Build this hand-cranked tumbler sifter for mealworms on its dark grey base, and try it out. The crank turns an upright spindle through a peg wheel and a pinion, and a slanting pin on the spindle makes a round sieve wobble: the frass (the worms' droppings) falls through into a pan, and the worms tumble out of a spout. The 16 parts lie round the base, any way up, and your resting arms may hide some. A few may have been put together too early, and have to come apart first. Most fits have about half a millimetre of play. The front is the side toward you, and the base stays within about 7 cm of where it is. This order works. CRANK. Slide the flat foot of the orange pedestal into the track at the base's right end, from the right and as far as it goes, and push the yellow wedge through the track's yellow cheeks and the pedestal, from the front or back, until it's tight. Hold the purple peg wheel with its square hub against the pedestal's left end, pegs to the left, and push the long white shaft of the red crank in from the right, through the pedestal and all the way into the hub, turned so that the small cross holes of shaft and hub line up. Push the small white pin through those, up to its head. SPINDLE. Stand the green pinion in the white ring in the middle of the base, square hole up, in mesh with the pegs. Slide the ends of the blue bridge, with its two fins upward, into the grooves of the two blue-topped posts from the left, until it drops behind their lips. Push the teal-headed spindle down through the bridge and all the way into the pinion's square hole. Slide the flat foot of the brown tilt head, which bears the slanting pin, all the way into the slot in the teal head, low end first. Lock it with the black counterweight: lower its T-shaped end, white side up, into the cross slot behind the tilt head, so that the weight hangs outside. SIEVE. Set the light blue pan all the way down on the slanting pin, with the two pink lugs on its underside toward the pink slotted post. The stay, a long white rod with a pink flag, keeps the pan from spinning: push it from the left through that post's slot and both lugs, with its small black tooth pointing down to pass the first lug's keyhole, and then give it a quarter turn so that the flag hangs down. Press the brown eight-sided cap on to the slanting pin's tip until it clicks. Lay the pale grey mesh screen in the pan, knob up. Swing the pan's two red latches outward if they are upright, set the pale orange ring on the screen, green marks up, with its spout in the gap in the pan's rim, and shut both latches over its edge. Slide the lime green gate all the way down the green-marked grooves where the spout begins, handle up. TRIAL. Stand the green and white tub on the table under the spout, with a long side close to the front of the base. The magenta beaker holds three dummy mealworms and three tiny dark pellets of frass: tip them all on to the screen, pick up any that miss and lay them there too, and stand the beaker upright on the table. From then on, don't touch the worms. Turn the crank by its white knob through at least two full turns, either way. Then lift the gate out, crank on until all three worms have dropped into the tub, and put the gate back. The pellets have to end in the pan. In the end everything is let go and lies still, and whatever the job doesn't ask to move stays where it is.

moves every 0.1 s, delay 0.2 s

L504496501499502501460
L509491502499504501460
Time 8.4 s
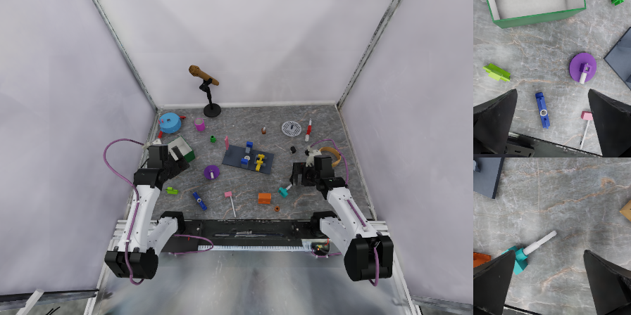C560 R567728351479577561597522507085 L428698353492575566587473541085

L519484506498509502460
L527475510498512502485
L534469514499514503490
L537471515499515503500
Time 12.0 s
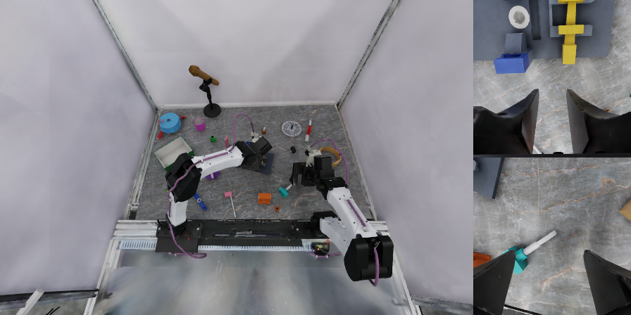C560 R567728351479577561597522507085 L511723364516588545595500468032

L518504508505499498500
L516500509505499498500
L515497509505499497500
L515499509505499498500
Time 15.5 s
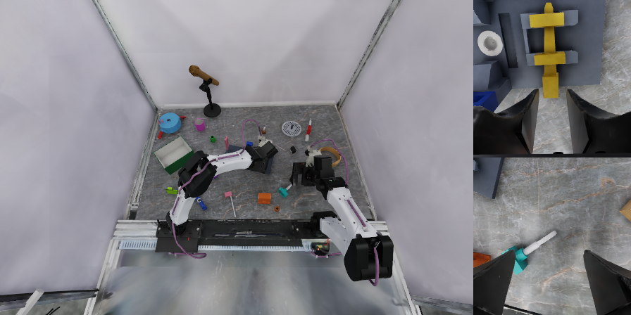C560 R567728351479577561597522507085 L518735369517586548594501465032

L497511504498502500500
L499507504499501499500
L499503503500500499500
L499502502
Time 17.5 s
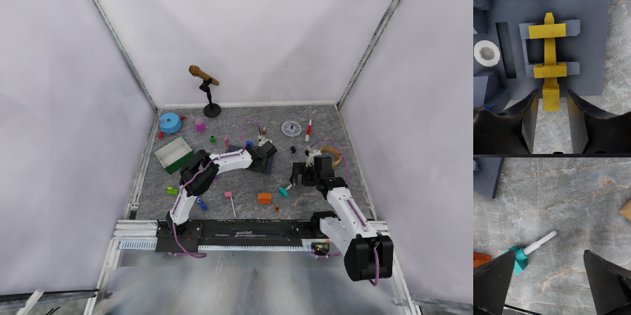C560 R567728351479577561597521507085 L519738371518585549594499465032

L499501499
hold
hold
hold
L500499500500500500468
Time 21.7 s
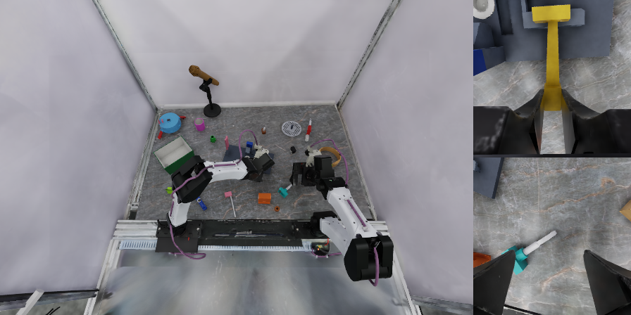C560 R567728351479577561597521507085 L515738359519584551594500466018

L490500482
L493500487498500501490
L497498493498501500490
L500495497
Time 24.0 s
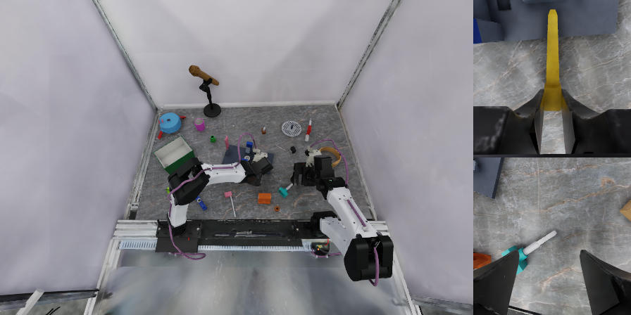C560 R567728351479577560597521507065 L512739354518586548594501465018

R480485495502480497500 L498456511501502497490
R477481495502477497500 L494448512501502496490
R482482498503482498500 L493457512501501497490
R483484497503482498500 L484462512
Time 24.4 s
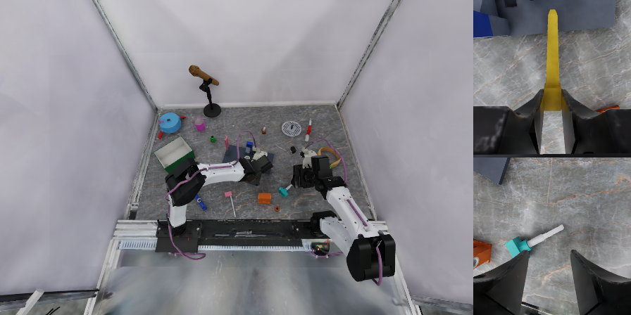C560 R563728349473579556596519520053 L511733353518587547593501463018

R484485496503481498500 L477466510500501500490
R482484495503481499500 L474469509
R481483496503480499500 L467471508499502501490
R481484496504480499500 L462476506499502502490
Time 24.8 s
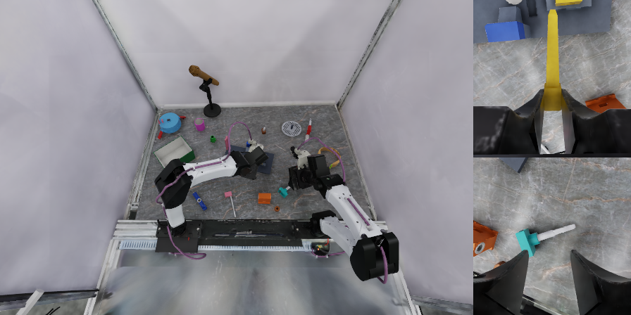C560 R559726347467580551592516535053 L506722356519586547593499464018

R481485495504480499500 L459483503498503503490
R479485494504478499500 L453492501498502503490
R478484493504476500500 L452497501499503502490
R480485496504479500500 L462500502
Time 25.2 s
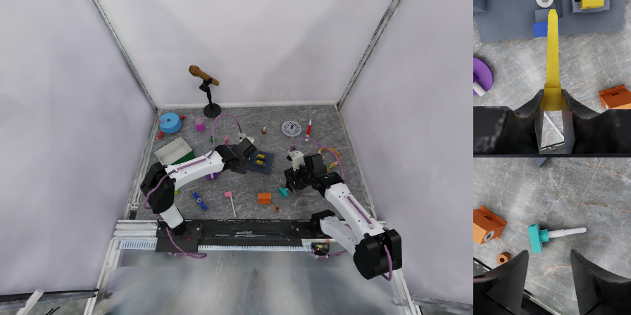C560 R554724346460580545585514551053 L495714358520586547593498464018

R479486494505478501500 L466503501
R477487493505476500500 L470506501501503500490
R474487491505472501500 L473510500
R472487491505471501500 L479509502
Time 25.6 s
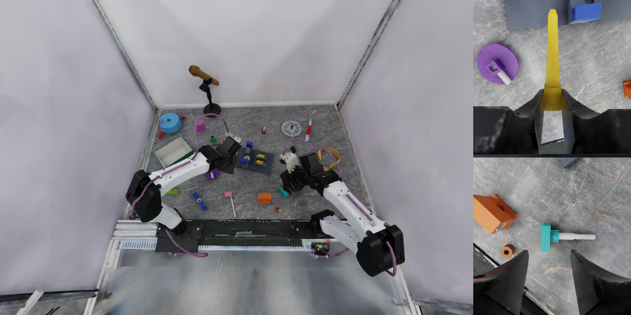C560 R549723344454580538574511567053 L482713357519587546593499464018

R471488493507470502500 L492503507503501498490
R470489493508470503500 L500500508504500498490
R469490493509470504500 L503499509504500499490
R469491493509470505500 L504498508503500499490
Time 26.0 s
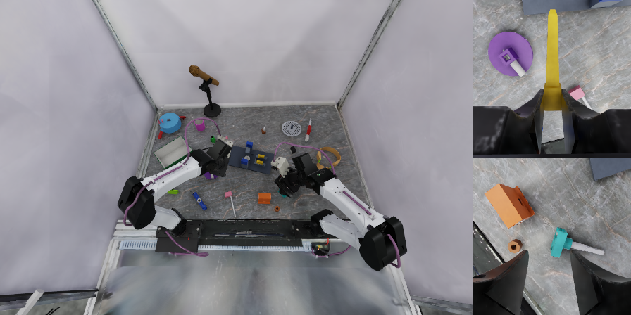C560 R541723341447581526554509584053 L474716355518587546593500464018

R470495492508471505500 L502499508503499499490
R473497492507474505500 L502499508
R477497494505479505500 L502499508503499499490
R480498494504482505500 L502499507
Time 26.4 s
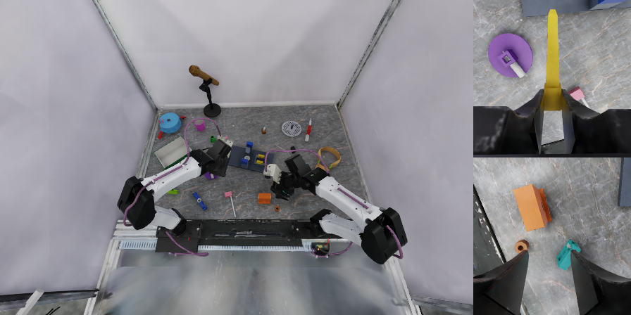C560 R534725337442580514530505595053 L475716356518587546593500464018

R482499494504485505500 L501500505
R484499494503486505500 L499501503
R486498495503489505500 L498502502
R488500494501490504500 L498502501
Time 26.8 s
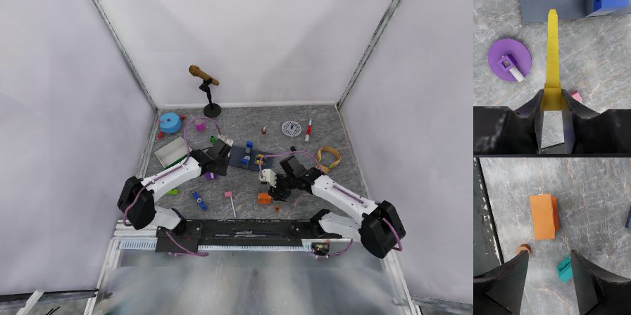C560 R530726335440580507515503599053 L476715357520585548593499464018

R488501493501490504500 L498502500
R490498495501492504500 L499502500
R492495498501495503500 L499502500
R494494499501497503500 L499502499
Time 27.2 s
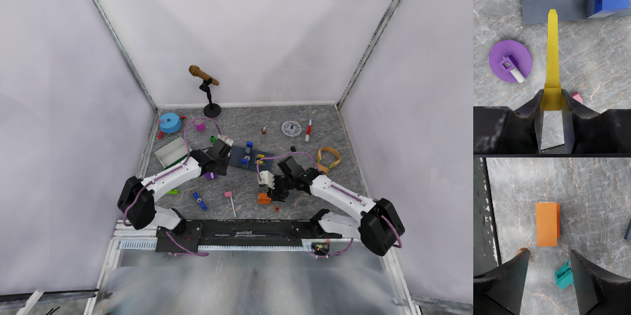C560 R527727335438579504508501600053 L475715358520585549593499464018

R494495499500497503500
R494495499500497503500
R494495499500497503500
R494494499500498503500
R494494499500498503500
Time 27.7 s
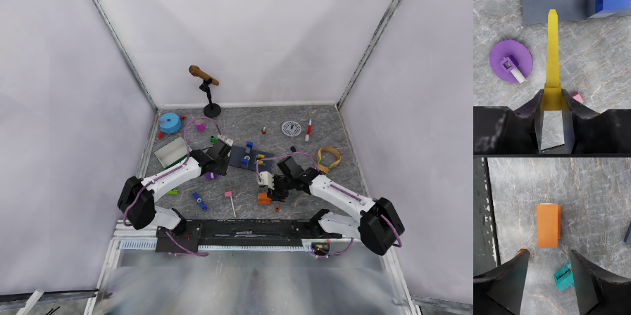C560 R527727335438579504506500600053 L475715358519585549593499464018

R494494499500498503500
R495495499501498503500
R496495500
R497496501
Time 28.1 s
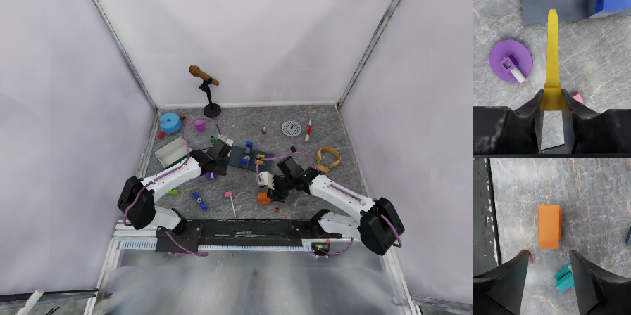C560 R526726334437578502505501600053 L475715358519585549593500464018

R498496502
R498496502
R499497502
R499497502
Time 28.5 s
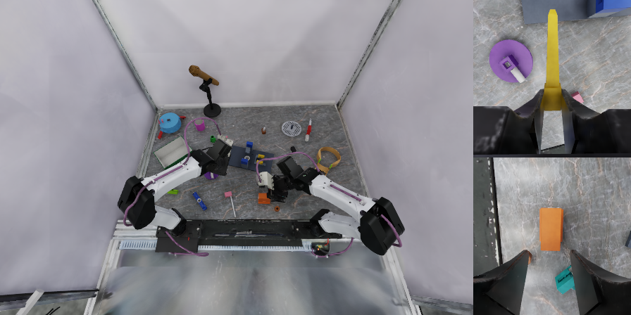C560 R526726334437577502504501600053 L475716358519585549593500464018

R500498502
R500499502
hold
hold
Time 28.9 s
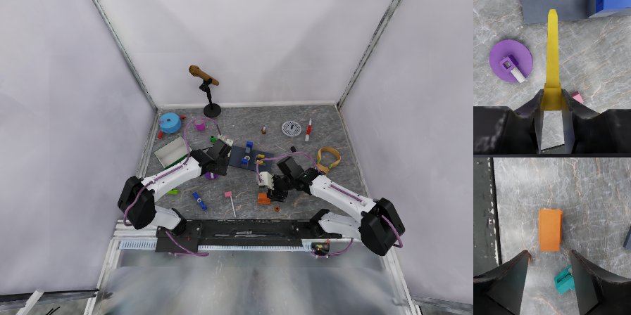C560 R525725334436577502504500600053 L475716358519585549593500464018

hold
R499498503500503495500
R497496506500505490500
R494502505499505485500
R496512502497507480500
R502526498496508481500
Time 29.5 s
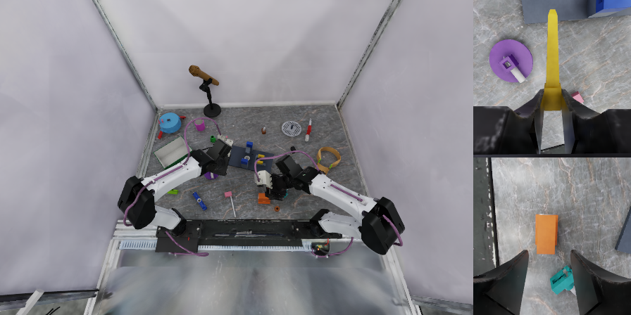C560 R522722336437577504503497600053 L475716357519585549593500464018

R507530497496508485500
R508528498497508490500
R506525499498506493500
R506524497498505494500
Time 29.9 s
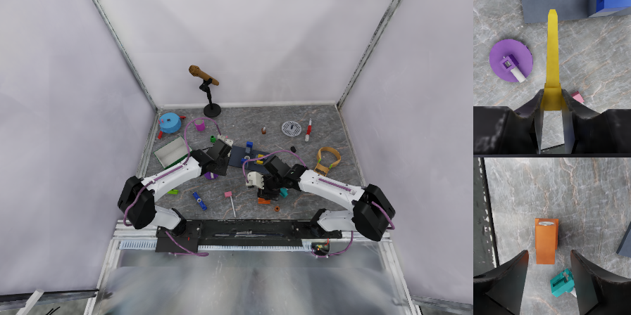C560 R520726336447585504504498600053 L475716357519585549593500464018

R507525495497504494500
R508525495497504494500
R507525495497504494500
R507524494497504494500
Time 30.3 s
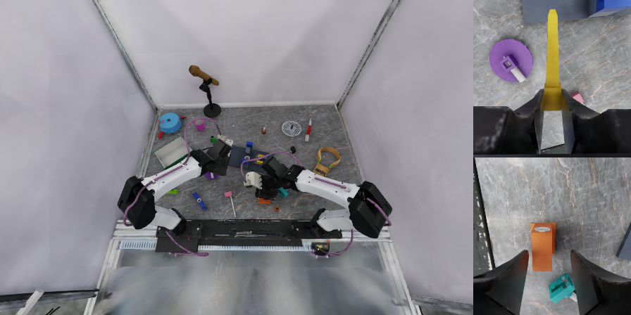C560 R518728337447585505505497600053 L475716357519585549593500464018

R508521492497502495500
R508518491497501496500
R509517492497501495500
R510516491497501495500
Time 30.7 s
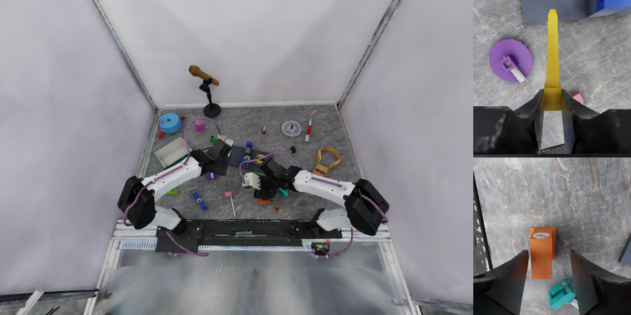C560 R517730337447585505505497600053 L475716357519585549593500464018

R510516491496501495500
R511516492496502495500
R511516492496502495500
R511516492496502495500
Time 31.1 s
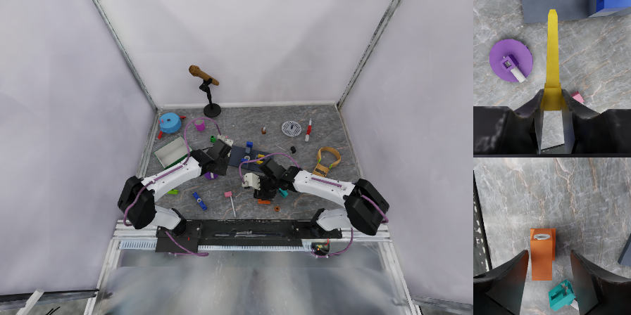C560 R516730337447585505505497600053 L475716357519585549593500464018

R510515493497502495500
R507510495498502496500
R504504498
hold
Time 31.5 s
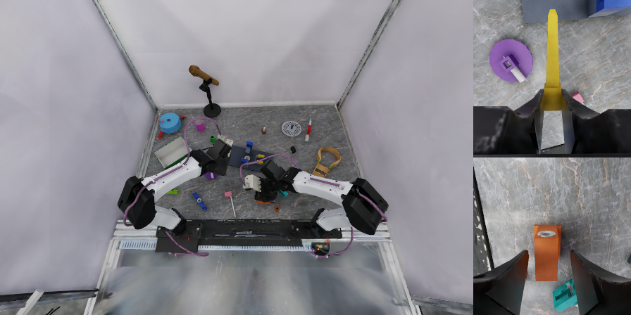C560 R519734335450586503505500600053 L475716357519585549593500464018

hold
R501500500500500500460
R501500500500500500460
R500500500500499500460
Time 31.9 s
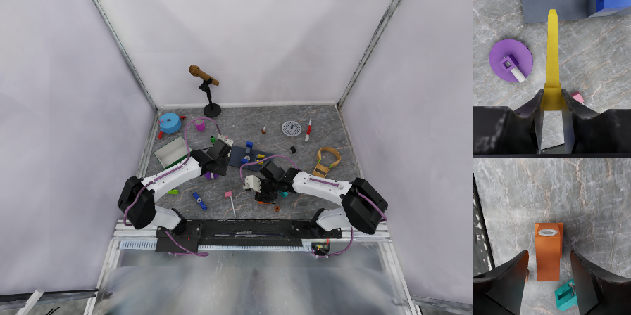C560 R519735335451587503507500600047 L475716357519585549593500464018

R500500500500499500475
R500500500500499500475
R500500500500499500475
hold
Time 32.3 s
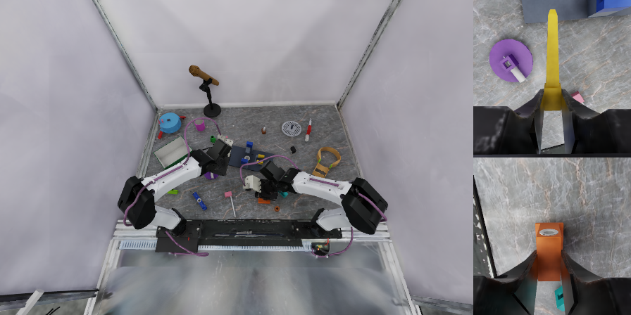C560 R519735335451587503507500600026 L475716357519585549593500464018

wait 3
R499491504501500501490
R497482508502501502490
R498476510502500503490
R497471512501500503490
R499469525502502504490
R501470533501504503490
R505475542501505503490
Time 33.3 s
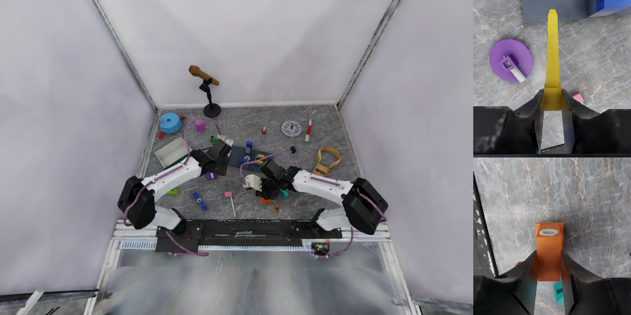C560 R520732336452588503507501600026 L475716357519585549593500464018

R508482544501505502490
R508487541500504501490
R509488540501504502490
R508487543502503503490
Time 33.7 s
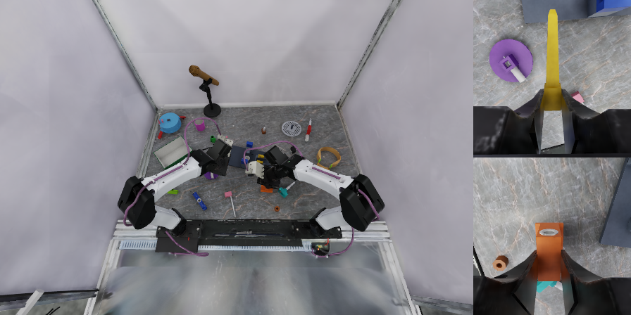C560 R524728348452588507515500599026 L475716357519585549593500464018

R510487546502503503490
R506488535502502503490
R506489535502501503490
R508490535502501504490
